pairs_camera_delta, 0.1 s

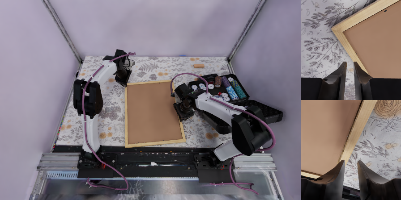R 185 108 862, -11 37 92, 91 -35 24, 24. L -164 -99 967, 15 23 96, 91 34 -23, 13. Camera 854, -2 -51 -86

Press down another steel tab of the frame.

R: position x=-14 y=-74 z=+36 rotation rx=+3.9 ry=-16.0 rz=-20.1 grip=-10 | L: position x=+2 y=+6 z=-4 rotation rx=+3.5 ry=+15.3 rz=+22.0 grip=-9
